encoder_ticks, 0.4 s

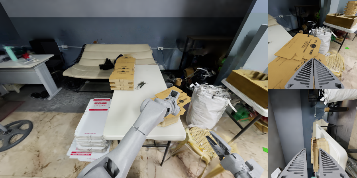R joints -72 0 56 -83 64 -65 49, 397 -421 127, 98 21 0, 0 0 -100, 41. L joints 35 -15 39 -96 1 62 1, 581 -260 191, 63 -53 -57, -64 -77 0, 0. Base. Camera 52 25 716, 81 0 -59, 0 -100 0
1227,2045,2691,1104,2771,1305,2603,41,2442,1881,2494,955,2056,2751,2062,0,0,0,2048

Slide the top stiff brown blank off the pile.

1227,2045,2691,1104,2770,1305,2603,41,2442,1881,2494,956,2056,2751,2062,0,19,3,2048
